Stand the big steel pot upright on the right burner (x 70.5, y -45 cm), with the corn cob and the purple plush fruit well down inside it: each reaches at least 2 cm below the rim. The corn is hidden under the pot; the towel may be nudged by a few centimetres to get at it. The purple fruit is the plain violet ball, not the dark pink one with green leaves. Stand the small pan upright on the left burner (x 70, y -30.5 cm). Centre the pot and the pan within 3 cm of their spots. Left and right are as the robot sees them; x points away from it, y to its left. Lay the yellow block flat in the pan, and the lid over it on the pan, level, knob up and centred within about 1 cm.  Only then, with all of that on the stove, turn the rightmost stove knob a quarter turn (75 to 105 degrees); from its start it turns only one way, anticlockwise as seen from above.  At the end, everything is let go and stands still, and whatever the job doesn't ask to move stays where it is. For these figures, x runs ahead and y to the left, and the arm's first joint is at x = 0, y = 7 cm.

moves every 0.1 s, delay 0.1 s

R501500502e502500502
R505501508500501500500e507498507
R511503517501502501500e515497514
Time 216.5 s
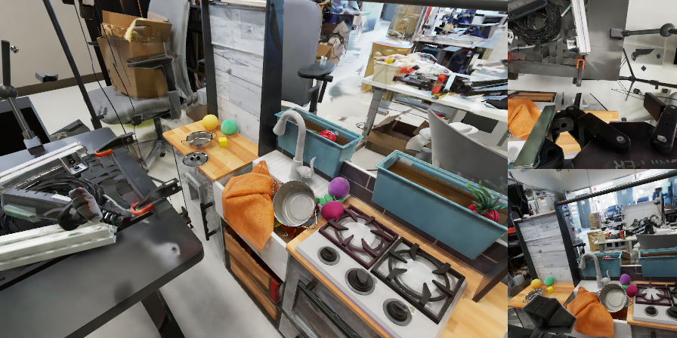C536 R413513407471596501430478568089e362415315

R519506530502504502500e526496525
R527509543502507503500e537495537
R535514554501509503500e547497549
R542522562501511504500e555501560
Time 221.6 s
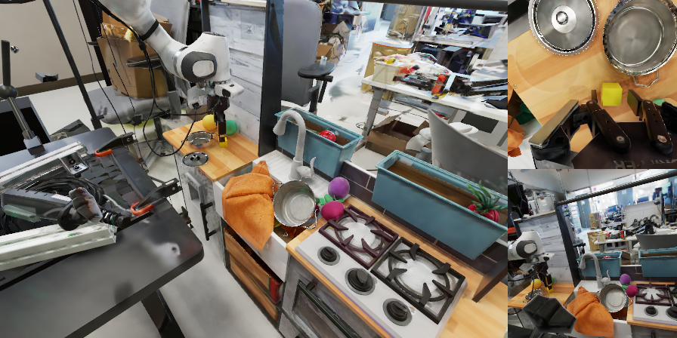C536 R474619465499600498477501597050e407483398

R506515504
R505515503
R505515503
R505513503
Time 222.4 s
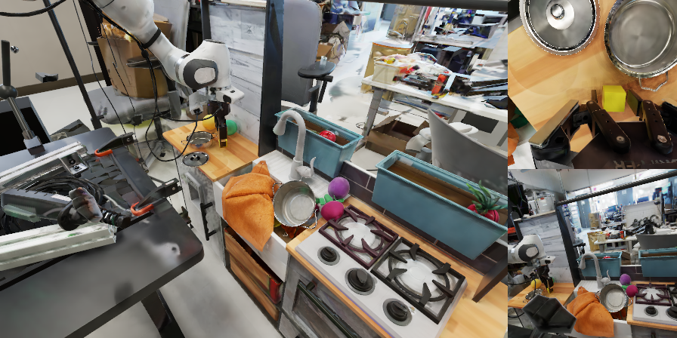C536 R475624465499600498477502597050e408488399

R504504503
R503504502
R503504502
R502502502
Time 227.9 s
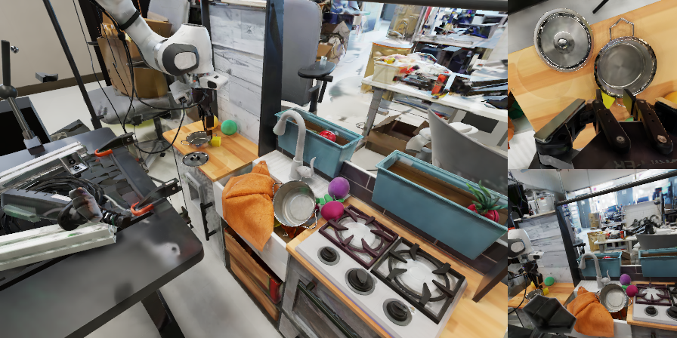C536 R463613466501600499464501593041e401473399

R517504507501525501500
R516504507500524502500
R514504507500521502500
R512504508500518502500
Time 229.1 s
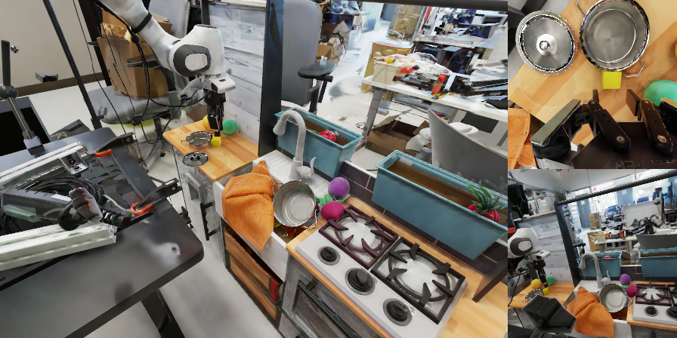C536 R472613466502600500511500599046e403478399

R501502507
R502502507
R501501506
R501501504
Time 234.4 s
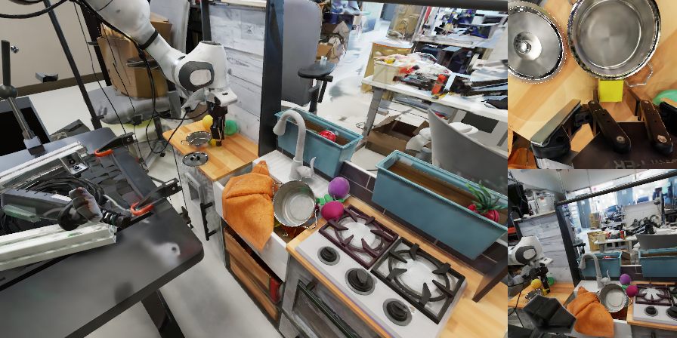C536 R473625468500600501511499599046e405489400

R499499497
R499499497
R499499497
R499499497
R499499497
R499499497
R499499497
R499499498
R499499498
R499499499
R499498499
R499498499
R499498499499500500460
R498498499499500500460
R498498498499500500460
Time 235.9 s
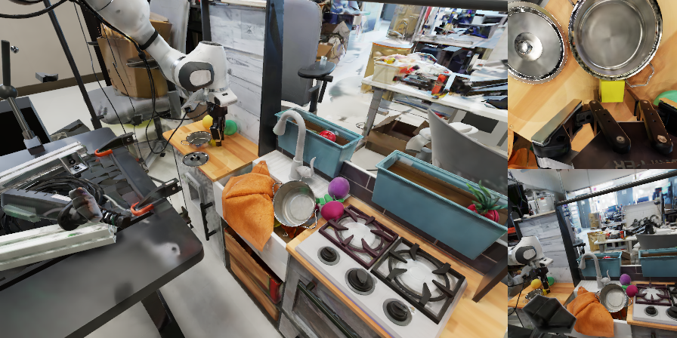C536 R473625468500600501511499599044e405489400

R498498498499500500466
R498498497499500500470
R498498497500500500471
R497477498500500500471
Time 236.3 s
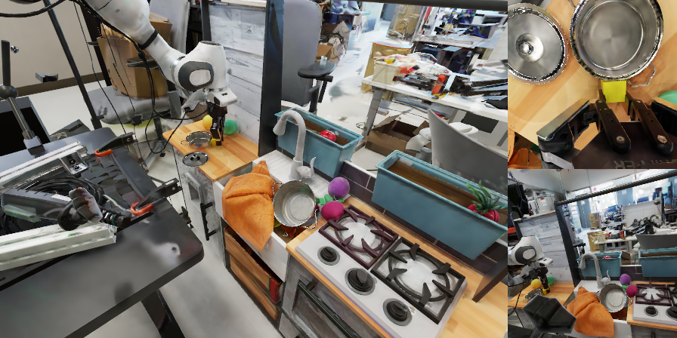C536 R472625467500600501511499599030e405488400

R495456500
R492455502500493500490
R487462501499486500490
R483477498498480501490
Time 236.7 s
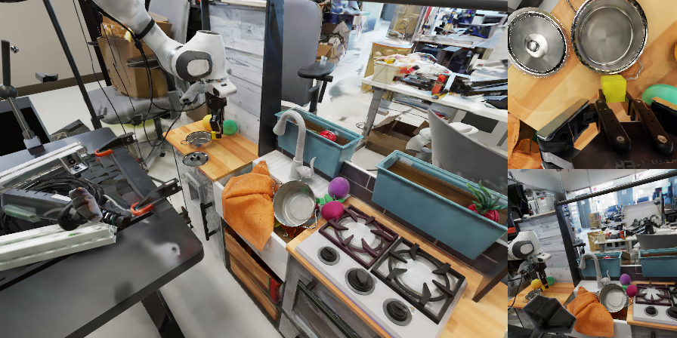C536 R472617468501600502509498600030e404483400

R483489495498477500490
R483496496498475500490
R483498498498475500490
R484498502499474499490
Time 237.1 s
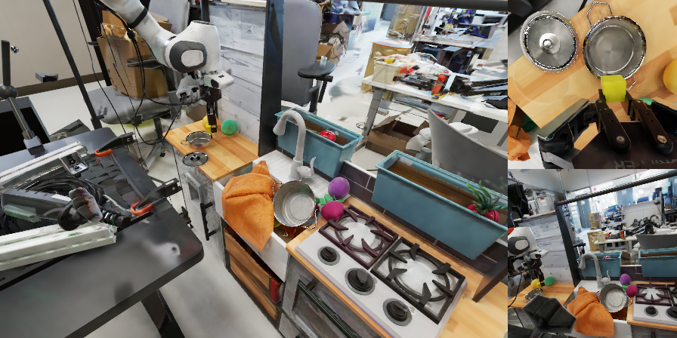C536 R468611469499600501488499599030e401476399

R484497504500474499490
R485497505500474499490
R486497504501474499490
R488499504501474499490
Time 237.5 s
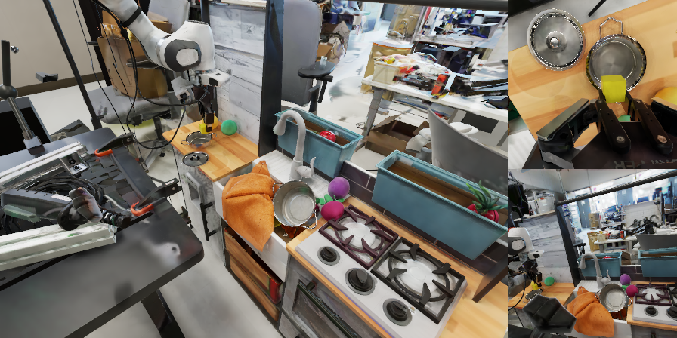C536 R461611470498600500460499592030e400474399

R489500503501474499490
R490506504501478499490
R490512504501481499490
R495517503501488499490
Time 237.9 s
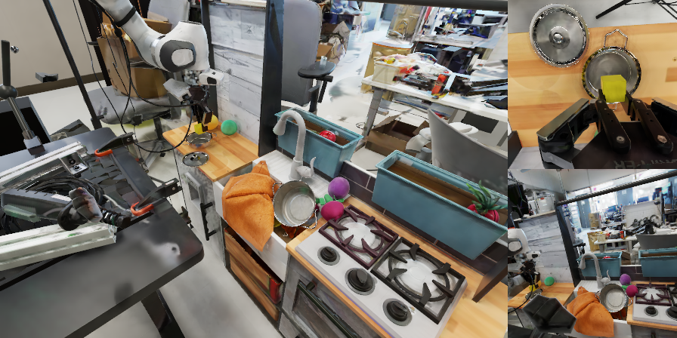C536 R456612470498600500439499579030e400473399

R500521503501493498490
R505522503501496498490
R507522503501498498490
R508519505
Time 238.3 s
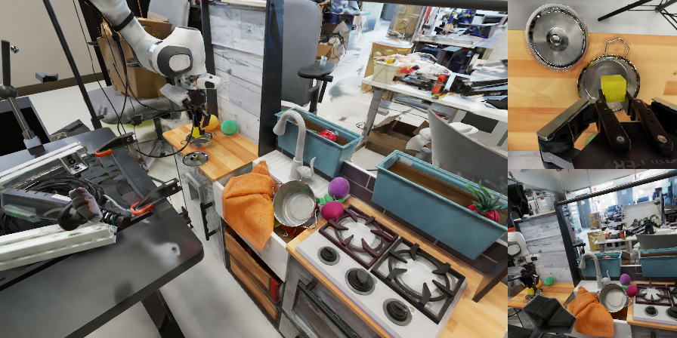C536 R454616470498600500433499574030e400474399

R508517507
R509516509
R509516510
R509517511
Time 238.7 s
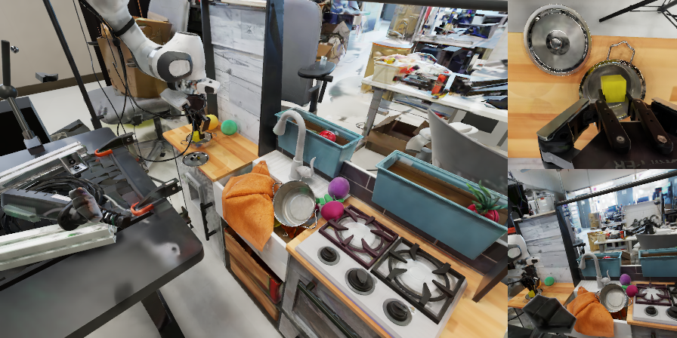C536 R453619469498600499433499574030e400476400

R509516511
R510513511
R510511511
R510509510
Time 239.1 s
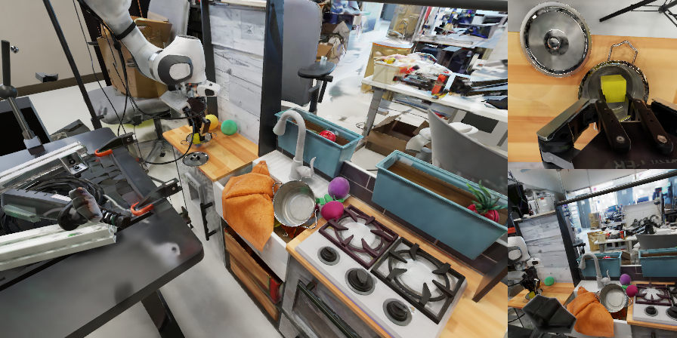C536 R453621469498600499433499574030e401478400

R509508510
R509508510
R508507509
R506505507
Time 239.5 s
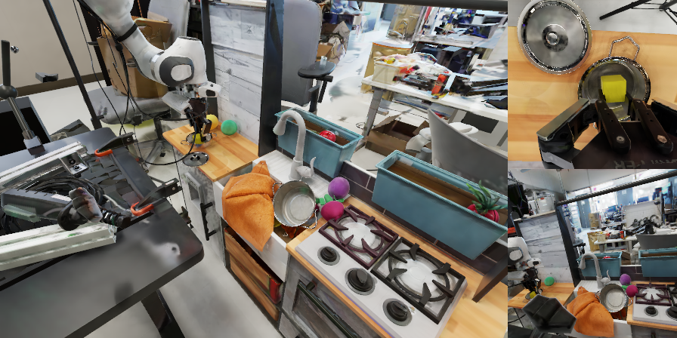C536 R454622469498600500432499574030e401479400

R503503505
R501500503
R499499501
R498498500
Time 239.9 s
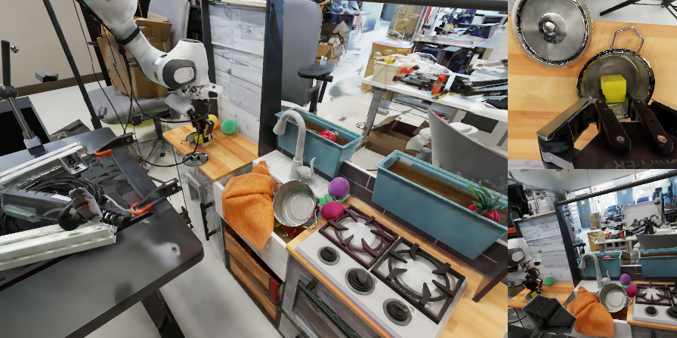C536 R456624471499600501432499573030e403482400

R498498499
R499498498
R499498498
R499498498
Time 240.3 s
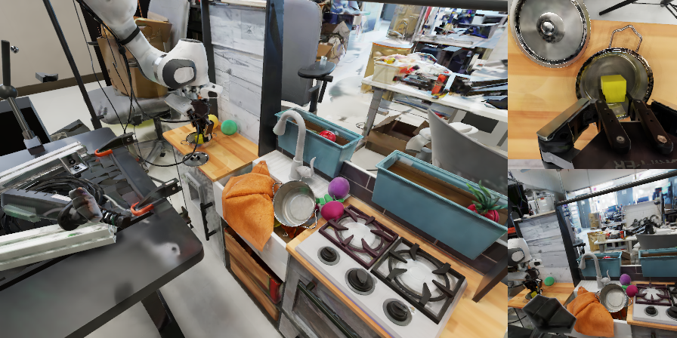C536 R456624472499600501432499574030e403482400

R499498498
R499498498
R499498498
R499498498
R499498498
R499498498
R499498498
R499498498
R499499498
R499499498
R499499498
hold
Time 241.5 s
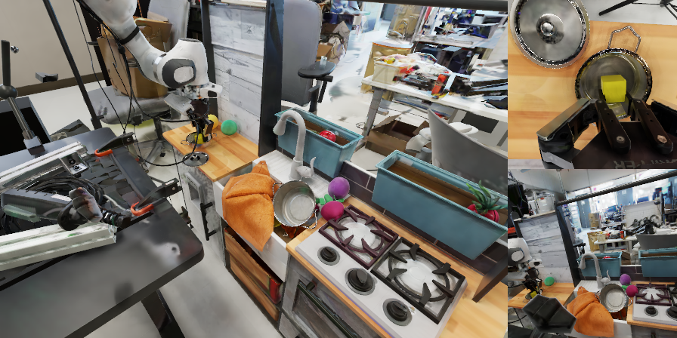C536 R456623472499600501432499574030e403482400

hold
hold
hold
hold
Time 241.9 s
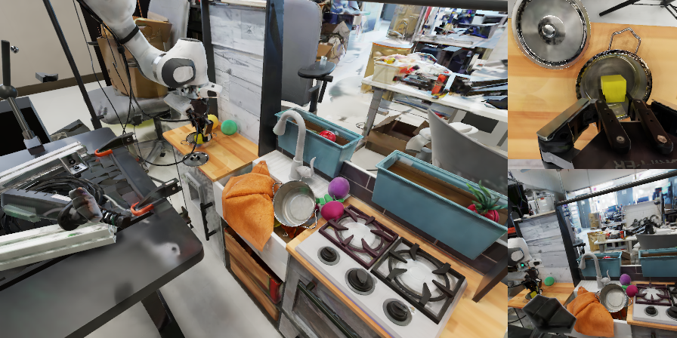C536 R455623471499600501432499574030e402481400

R500501500500500500514
R500501500500500500509
R500501500500500500509
hold
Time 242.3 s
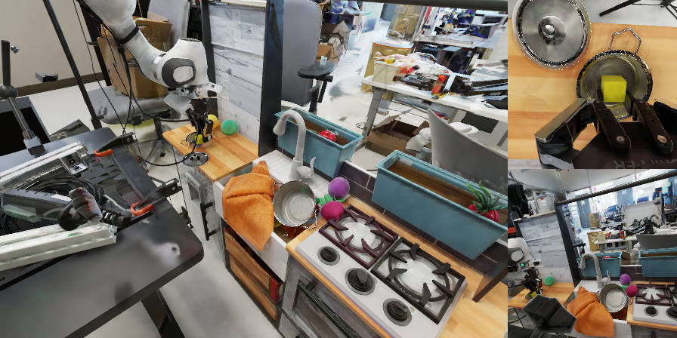C536 R455623471499600501432499574037e402481400

hold
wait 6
R501487501
R501473501
R505470491504500496500
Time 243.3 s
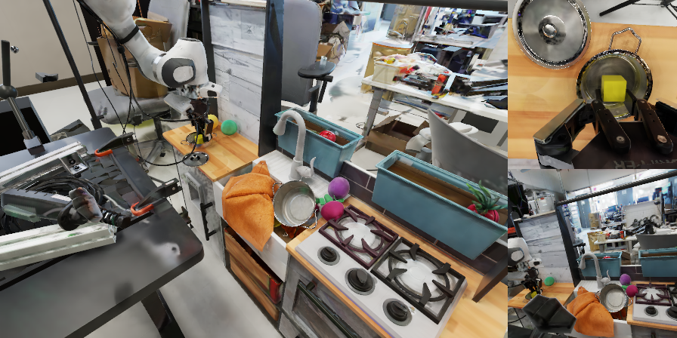C536 R455623471500600501432499574038e402481400

R507471479508499492500
R508481467511498488500
R506490460512497487500
R501495464510497490500
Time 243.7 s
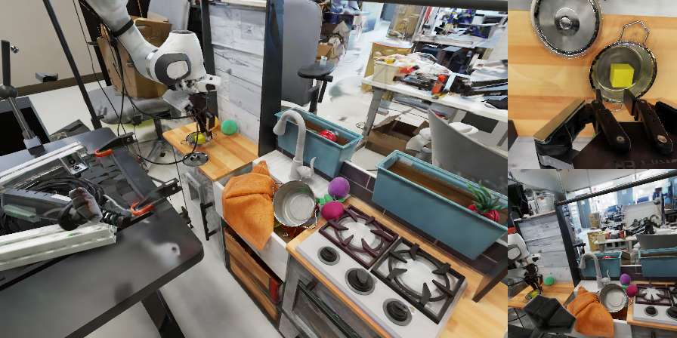C536 R460616468510599509433500574038e401473399

R498503473508497494500
R499506483505498497500
R501508490504498498500
R502508496503498499500
